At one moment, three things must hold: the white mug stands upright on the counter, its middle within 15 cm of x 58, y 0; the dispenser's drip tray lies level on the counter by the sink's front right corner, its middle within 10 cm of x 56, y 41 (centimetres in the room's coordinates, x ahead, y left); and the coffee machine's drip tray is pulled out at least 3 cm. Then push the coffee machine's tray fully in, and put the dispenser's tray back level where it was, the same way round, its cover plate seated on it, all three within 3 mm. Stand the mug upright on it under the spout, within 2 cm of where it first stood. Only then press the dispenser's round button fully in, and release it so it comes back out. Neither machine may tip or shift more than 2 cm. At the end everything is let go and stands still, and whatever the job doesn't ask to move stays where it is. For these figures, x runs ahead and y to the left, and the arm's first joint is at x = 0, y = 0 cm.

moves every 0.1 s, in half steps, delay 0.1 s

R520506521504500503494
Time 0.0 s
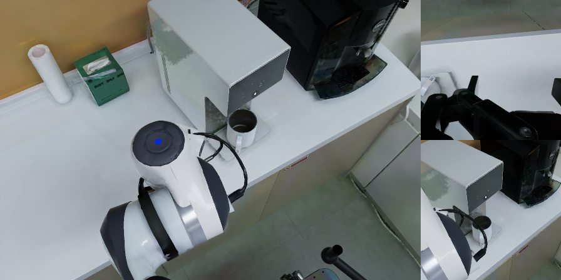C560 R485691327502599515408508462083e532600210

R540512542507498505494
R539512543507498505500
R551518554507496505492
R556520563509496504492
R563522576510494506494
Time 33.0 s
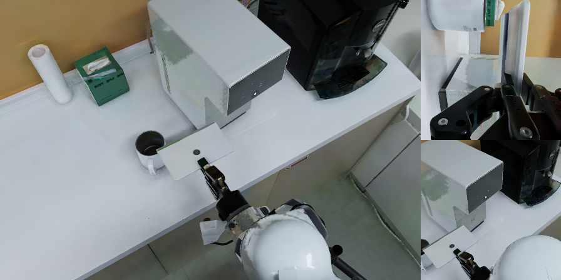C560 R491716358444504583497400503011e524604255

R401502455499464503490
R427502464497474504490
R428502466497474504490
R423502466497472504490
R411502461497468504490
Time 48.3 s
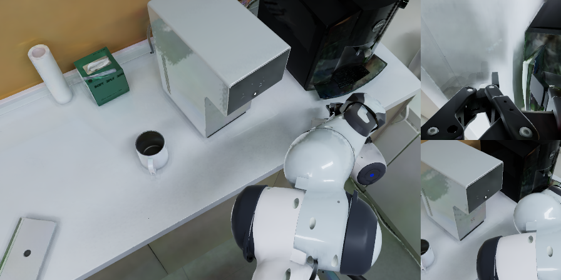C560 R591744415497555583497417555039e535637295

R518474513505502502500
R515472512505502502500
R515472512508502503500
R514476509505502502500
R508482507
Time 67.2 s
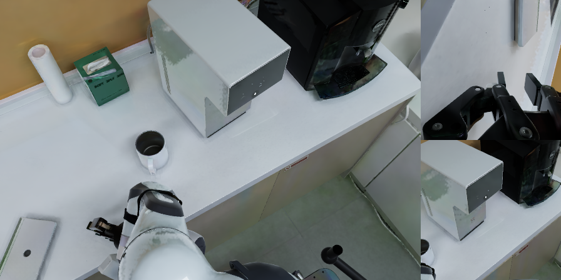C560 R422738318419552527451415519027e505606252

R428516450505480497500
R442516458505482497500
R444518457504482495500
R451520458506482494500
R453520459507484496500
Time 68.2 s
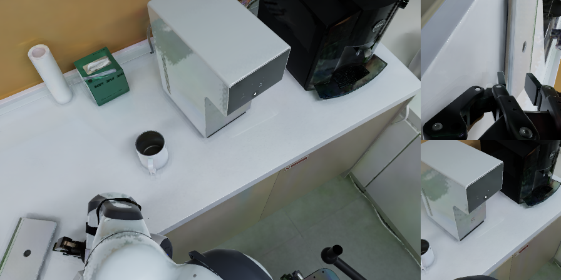C560 R403741306415552513449415511027e497610255

R494518476507492496500
R494516476505494497500
R495516478505494497500
R495516478506494499500
R497514481506494499500
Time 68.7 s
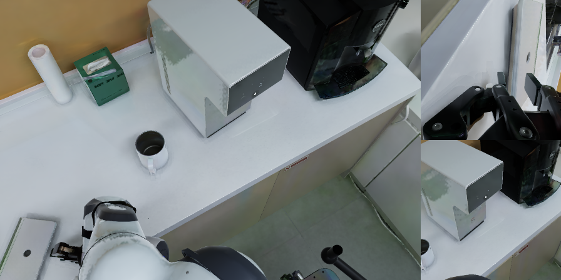C560 R401744303416553510448415510027e495611256

R499510485506496499500
R499506489506498499500
R500504491506498499500
R503502492506498499500
R503504492506498499500
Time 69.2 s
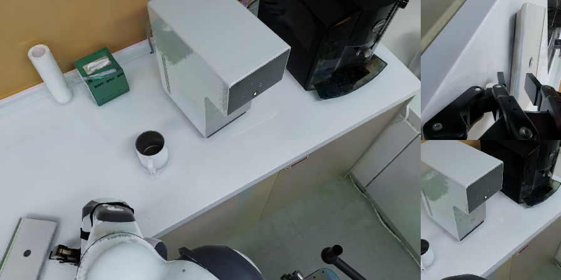C560 R400745301416553509448415509027e494611256

R503504494
R504502495
R505502497
R509500500
R507500501
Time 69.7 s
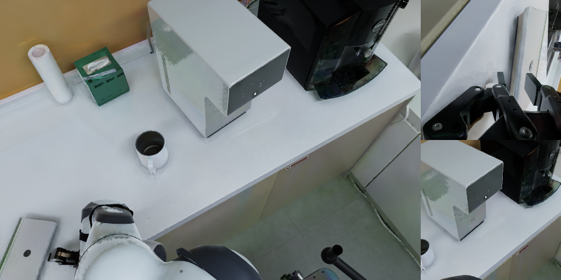C560 R400745300416553510447415507027e494611256

R505498502
R503496501
R502494499
R499494498
R499494498
R499494498
R500494500
R500494500
R502496499
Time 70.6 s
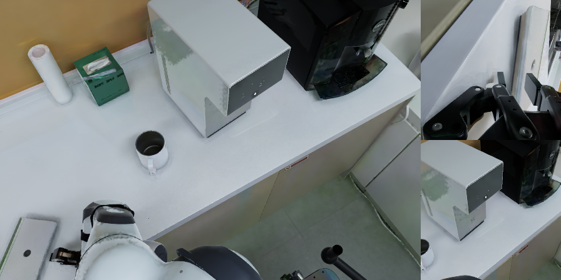C560 R400746301416553510447415506027e494611256

hold
hold
hold
hold
hold
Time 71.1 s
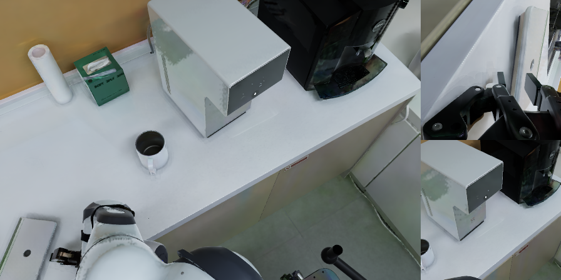C560 R401745300416553510447415506027e494611256

hold
R489506501501506502500
R480512501501510502500
R471516502501508502500
R465520503500506500500
R461520507
R457522513
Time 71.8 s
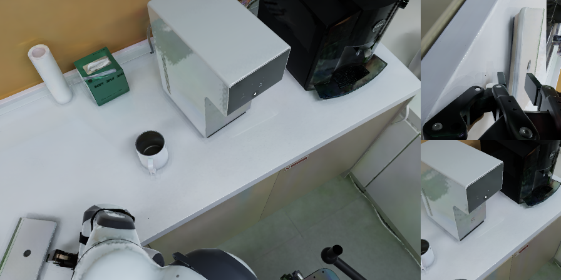C560 R398745300416552514449414510027e493611255

R457524516
R457526516
R458528515503498494500
R460528514503498494500
R468528512503498494500
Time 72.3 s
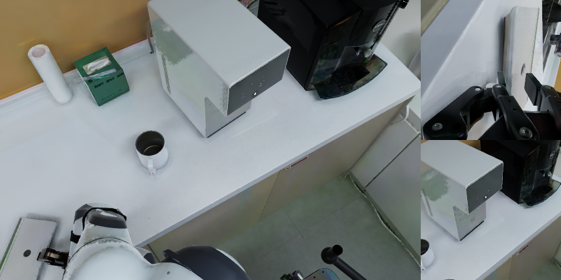C560 R392744301415550514451414510027e491613256

R471526513502500495500
R473526512502500495500
R473524512502500495500
R472524510502500495500
R470522511502500495500
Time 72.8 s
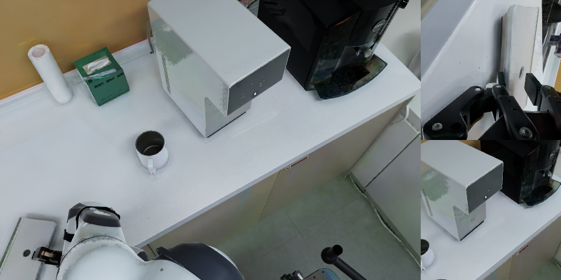C560 R389745301415550515451414510027e489615257

R468522512502500495500
R474522511502498495500
R481522510502498495500
R484522508502500495500
R488522507502500495500
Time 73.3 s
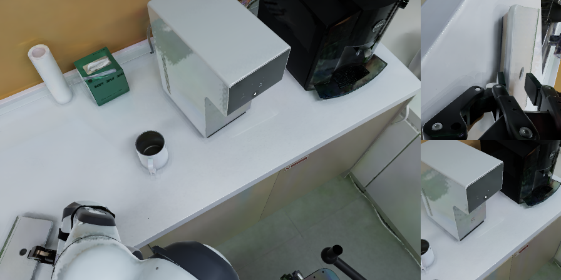C560 R386745302415550515451414510027e487616258

R488522507502500495500
R489520506
R491514505
R495508503
R502508499
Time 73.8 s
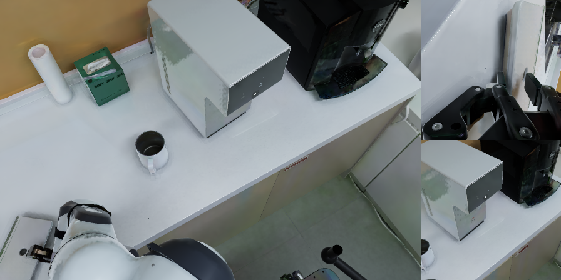C560 R384747303416551515449414509027e486617259

R505508497
R507508496
R507508496
R507508496
R507508496
R507508496
R507508496
R507508496
R507508496499498498473
R507508496499498498473
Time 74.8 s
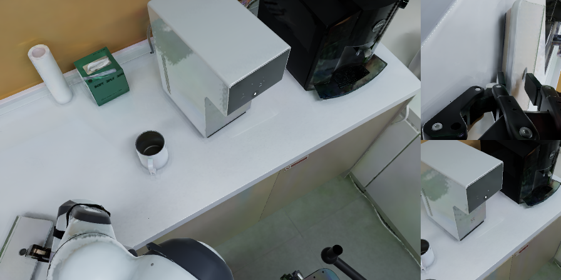C560 R384747303416552515449414509025e486617259

R505506497499498498477
R504502498500498500482
R504502498500498500482
R504502498500498500482
R504502498
R504502498
R504502498
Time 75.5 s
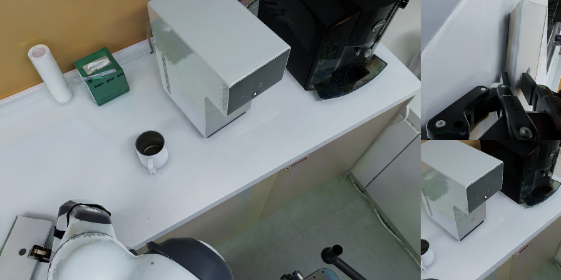C560 R384747303416552515449415509018e486618259

R504502498
R503494496
R501486497499500503490
R503480496501500506490
R507472496500500509490
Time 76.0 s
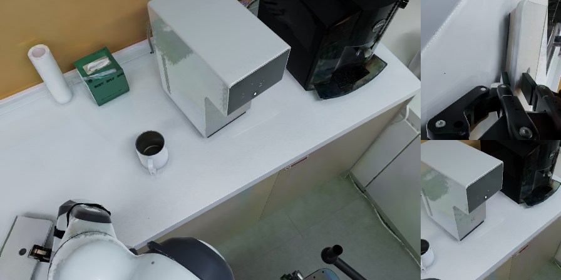C560 R384747303416552515449415508018e486618260

R512464496500500513490
R517458493501500515490
R523450492504502520490
R526438493505502527490
R532424497506502537490
